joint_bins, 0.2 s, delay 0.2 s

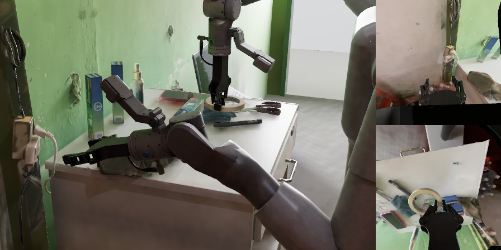R joints 125 38 -129 -98 12 -34 67, 399 -178 125, 0 0 -100, 11 99 0, 15. L joints -11 10 0 -116 -11 54 -5, 570 226 146, 94 -13 -30, -14 -99 0, 72. Camera 76 1012 572, 30 -88 -38, -94 -33 0

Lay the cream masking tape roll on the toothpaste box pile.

129 120 125 136 126 118 122 0 128 128 128 128 128 128 128 255
